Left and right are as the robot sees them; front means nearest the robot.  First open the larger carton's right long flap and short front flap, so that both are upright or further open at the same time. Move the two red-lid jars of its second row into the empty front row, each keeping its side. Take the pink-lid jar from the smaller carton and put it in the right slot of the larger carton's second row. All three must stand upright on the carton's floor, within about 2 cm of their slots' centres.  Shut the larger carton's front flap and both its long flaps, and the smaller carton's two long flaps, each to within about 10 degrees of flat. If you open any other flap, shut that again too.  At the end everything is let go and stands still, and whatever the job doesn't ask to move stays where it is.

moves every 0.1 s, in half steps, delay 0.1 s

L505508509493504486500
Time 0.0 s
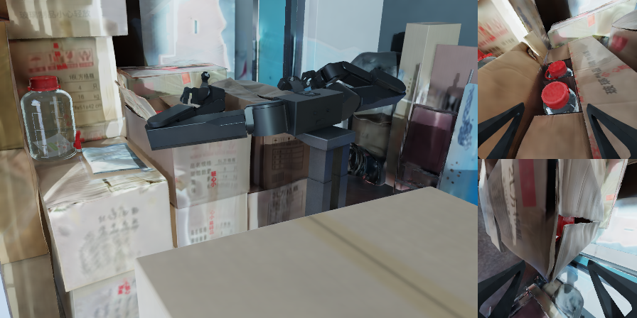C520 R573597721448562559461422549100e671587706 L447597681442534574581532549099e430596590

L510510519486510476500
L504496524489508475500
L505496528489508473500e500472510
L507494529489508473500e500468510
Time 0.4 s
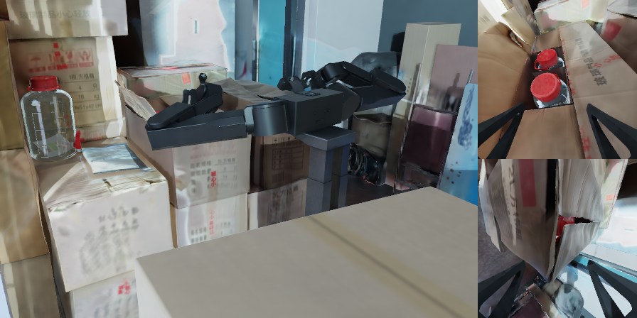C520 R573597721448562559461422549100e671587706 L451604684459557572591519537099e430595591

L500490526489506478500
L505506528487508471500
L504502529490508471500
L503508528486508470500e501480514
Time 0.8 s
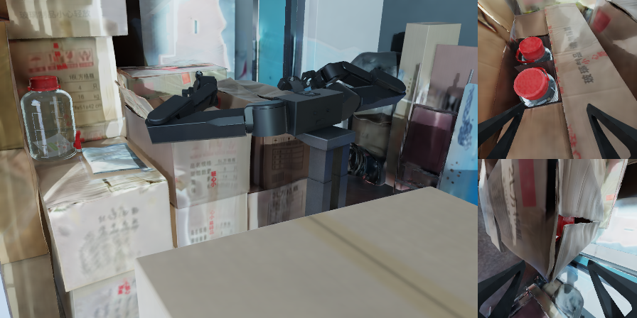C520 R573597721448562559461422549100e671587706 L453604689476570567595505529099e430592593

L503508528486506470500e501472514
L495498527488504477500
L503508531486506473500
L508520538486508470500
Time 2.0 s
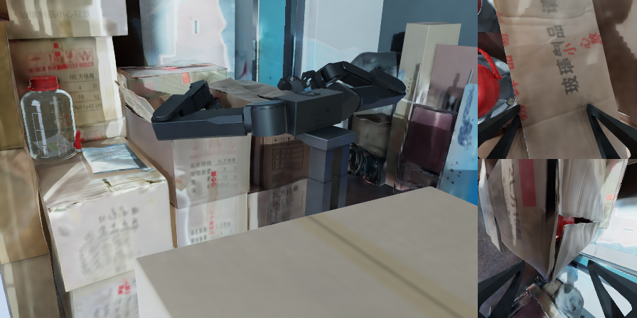C520 R573597721448562559461422549100e671587706 L463621704511585551594474523100e432592608

L515440510e504444508
L521438512505506504500
L529444511
L533442514
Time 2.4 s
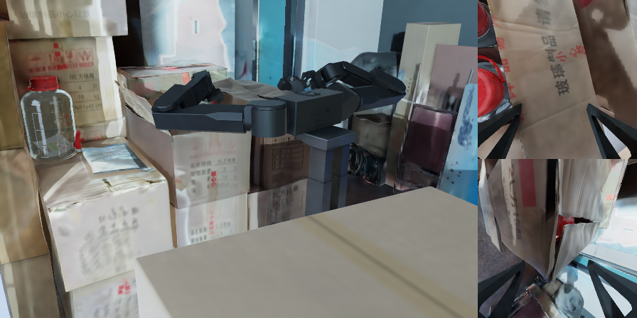C520 R573597721448562559461422549100e671587706 L464610705511585551593474524100e433583611

L542430522503506503500e517436530
L549430525e522432533
L548440524502506504500
Re504492495 L549450525
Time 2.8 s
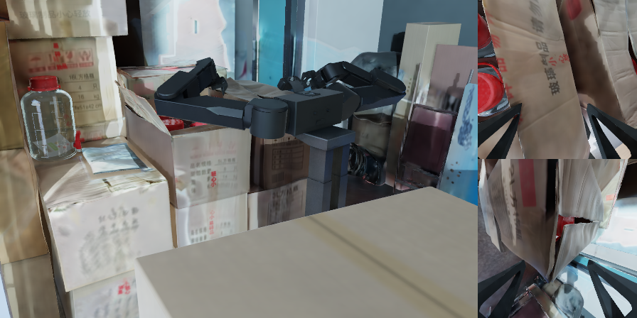C520 R573597721448562559461422549100e671587706 L471595708511584553594474521100e436573616

Re504492495 L548454527
L548452527e532440534
R502496501 L560452531e536436538
L549458532501498506500
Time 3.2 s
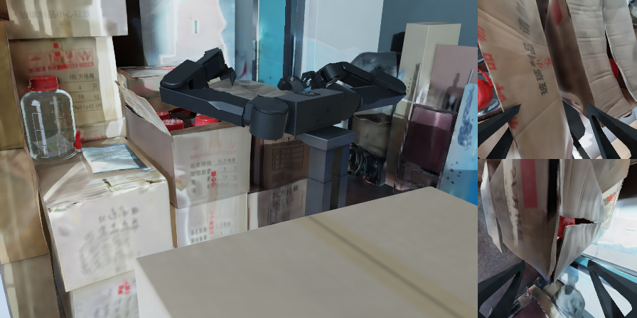C520 R573598721448563558461422549100e671587706 L480587713513585551594473521100e441565623

L549464532
L554472532
L557476534
L557478532e542462537
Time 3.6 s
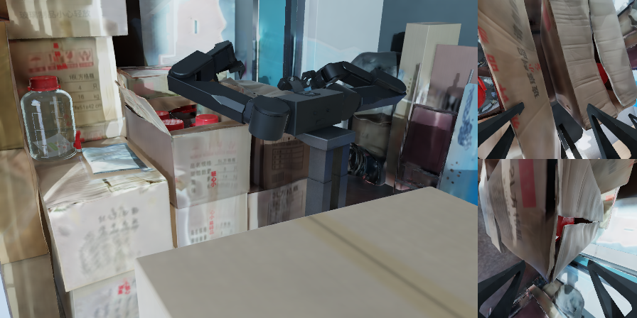C520 R573597721448562559462422549100e672587706 L490582719512585551594474522100e448557631

L561482533e543464539
L554484535
L550490531
R491484514493508502500 L500486503
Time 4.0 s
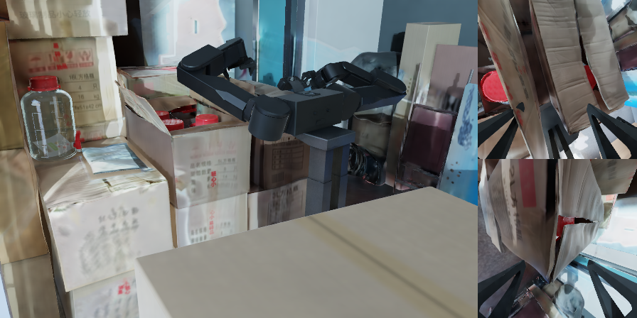C520 R573597721448562559462422549100e671583705 L502581725513585551594474520100e454553636

R484468526488516505500 L451476478
R492466538487520500500e492386475 L424472466
R488474539482520503500e484416484 L421474463
R483474536478520508500 L435480462502502504500
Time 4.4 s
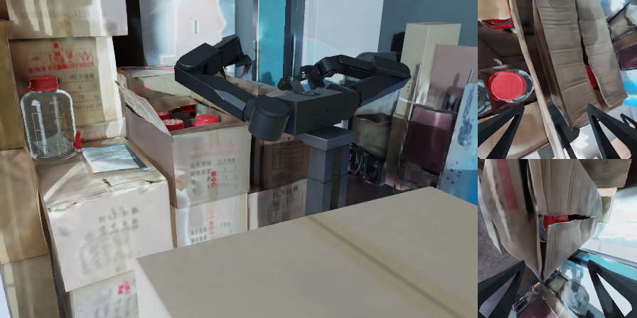C520 R569591726451565558471425559100e670566701 L491576720513585551594473521100e451552631

R485468537482520506500 L438482462e475482436
R480464543482524509500 L435498462501514506487e471494432
R475468549478526511500 L431512464501526511487
R483478536486516504500 L449518476501514506495
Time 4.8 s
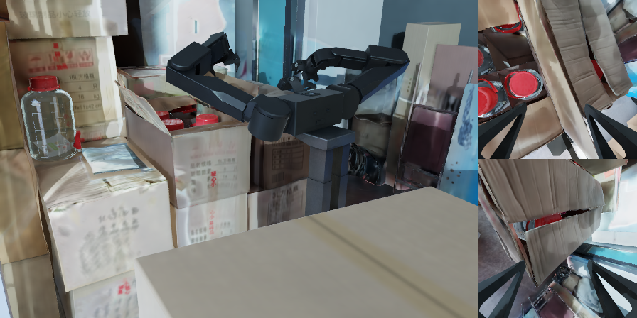C520 R565585733456570556485433572100e664552700 L481574713516585550597478506086e446552621

R482480540485518506500 L460532485497516503488
R473478545477526512500 L469538487498532509488e486512476
R470478558477530509500 L458546488496530507482e486512476
R467476558477528512500 L440542484496526507488
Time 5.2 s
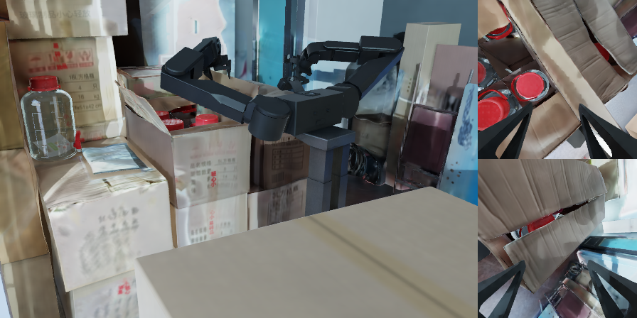C520 R560582741461575553500442582100e655541701 L476581710522587544597483484067e442556616

R467482558476530514500 L448538488498528506482
R466484557475530511500 L454546490498528506488
R461484551478528511500 L452544489498528506482e495506491
R461484551480530512500 L452542486496530507488e501496493
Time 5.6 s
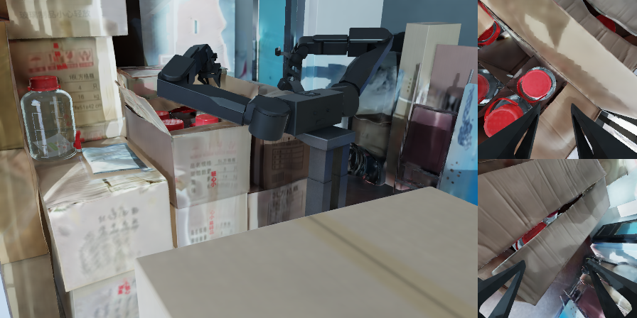C520 R552580751465581547521458588100e643532704 L470590707528589536590489458041e439560613

R460488545477528512500 L445536488497528510482
R459490544477528512500 L451528490501526508488
R456492541477530512500 L452540492499528507483e502502510
R454492537477528512500 L458546488498530506489e506498515
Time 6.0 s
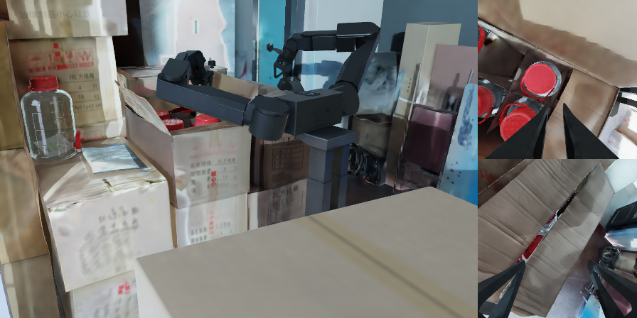C520 R544579758467586539542476587100e631528708 L462598703530591528575495435017e439561614

R452494536479528513500 L456546490495526509490
R454494534479530513500 L470540493498530509500
R452498530477528512500e451520540 L488560495496532507493
R449496530477528512500e455530545 L498574496496534507500e510510535
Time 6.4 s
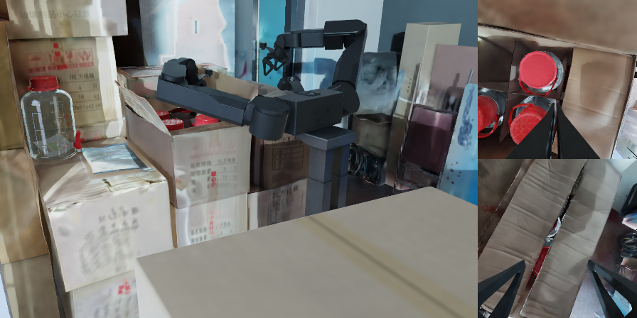C520 R534579763469589533560492579100e619527712 L456607700529594520558499418000e439563617

R451498527477524515500 L504572493498528506500e508504528
R458496525480524512500 L499570492495520509500
R466490519487518510500 L508550494499516502500
R469494519488516508500e476528529 L511554496500508497500
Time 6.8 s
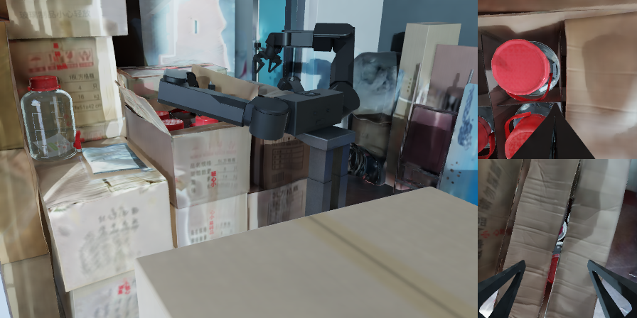C520 R525580767467591525571507570100e610531719 L455621698527595513543500410000e439567621

R475498518485518509500e481536536 L511544499e496520502
R472500518485514511500 L514532496e497512497
R485496518488514508500 L510530490
R480492512489512507500 L511516486
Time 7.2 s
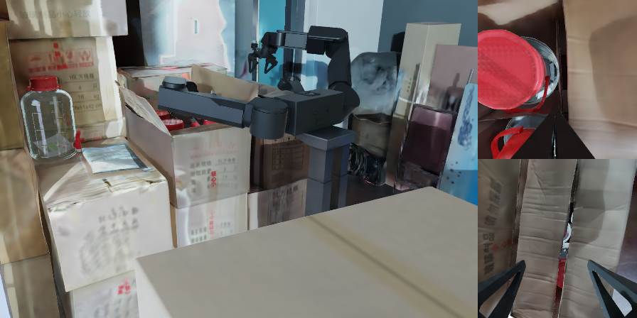C520 R521580771465591521578516561100e605536723 L457628698527595513541501409000e438571622

R478496508491510505500e484528523 L511508483
R482500509491510505500e490536528 L510496485
R485502509490508510500 L510494488
R494496513492510506500 L511492486
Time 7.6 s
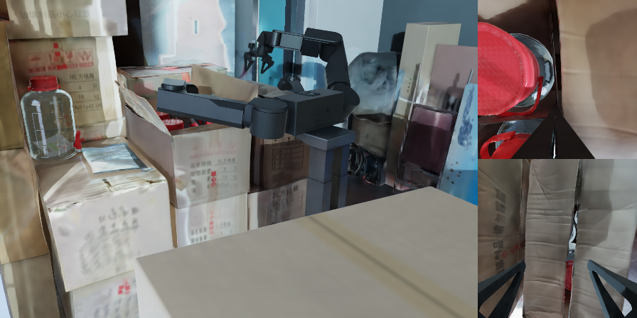C520 R516581771465592518581520556100e602539726 L458630696528595512541499409000e437572620

R490492512492510506500 L509492486
R485498509491508505500e488528518 L510494485
R490500502493504502500e493526518 L510494485
R496502502496502505500 L511496486500506500500
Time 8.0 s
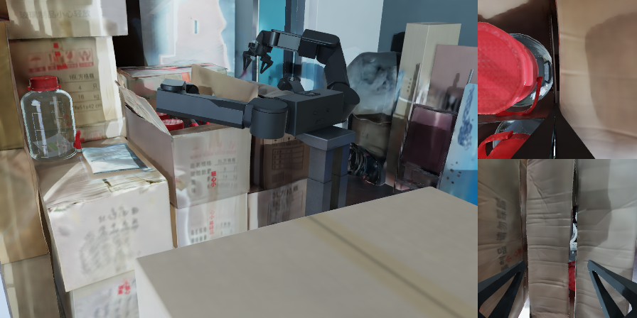C520 R514580773463591517582524551100e600542728 L458630696528595514544500410000e437572619

R505496504 L511498486498506499500
R506496502 L510498485498506499500
R506496502 L510500485498506499500
R506496502 L510502485498506499500
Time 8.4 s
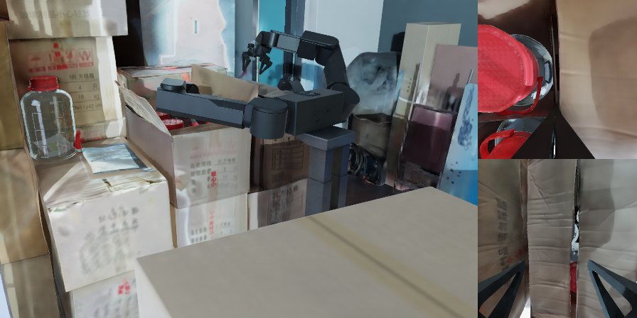C520 R514580773463592517583524551100e600543729 L458629696528595514544500410000e437572619

R503496500 L510502485498506499500
L510502485498506499500
L509502486498506499500
L509502486498506499500
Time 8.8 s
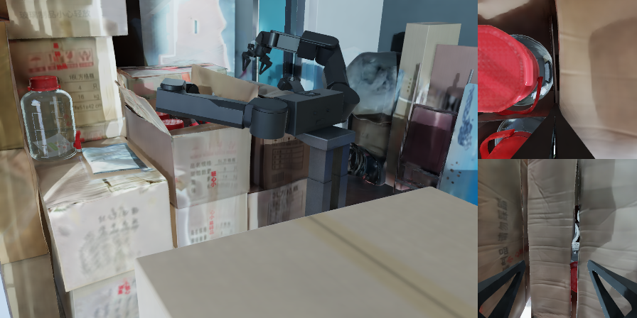C520 R514580772463591516583525551100e600543729 L458629696528595514543501410000e437572619

L509502486498506499500
L509502486498506499500
L509502486
R502496501 L509502486
L509502486
L509502486
L509502486
L507472488
L508442491
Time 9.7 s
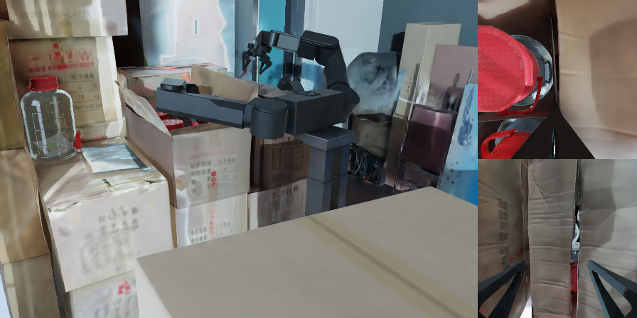C520 R514580772463591516583525551100e600543729 L458627695529595513544499410000e437570618

L506456492500506503500
Re502516510 L506462487
Re503520513 L511454481
R497506500 L515436482e521432487
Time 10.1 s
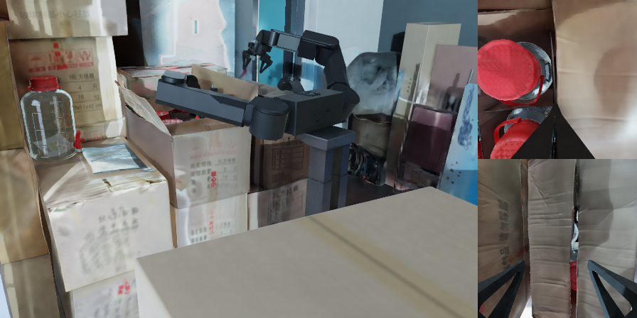C520 R514578772461591517582525551100e600543729 L459617694529595513543499410000e440562617

R503518503 L520434473500506503500e523428478
R503510503 L521440463
R502506501 L523448462
R502504501 L528456453
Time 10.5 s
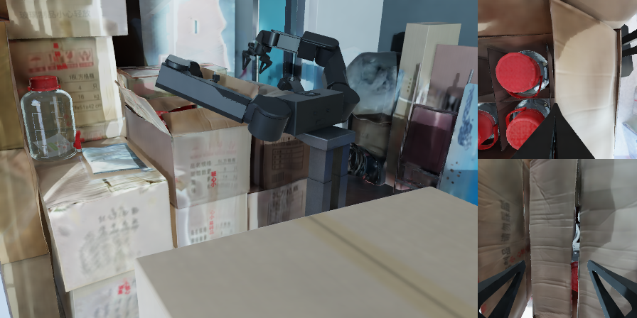C520 R514580773463591516583525550100e600545730 L462602690528595514542501409000e443550612

L532460446
L533464442e520450451
L536478434496502499500e516458443
L539486428497498497500
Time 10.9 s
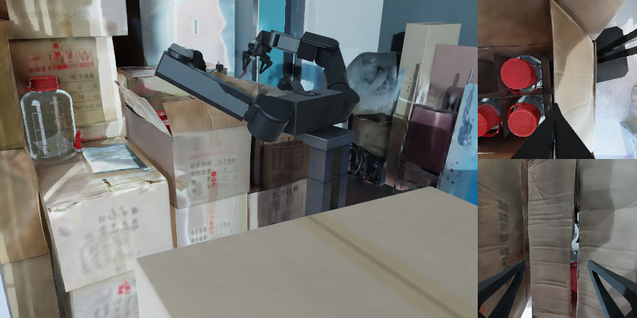C520 R514580773462591517583525550100e600545730 L466592682527595516544503410000e446542603

L540492427497500495500
L543500424495500493500
L543498426499496494500
L540490427502496494500
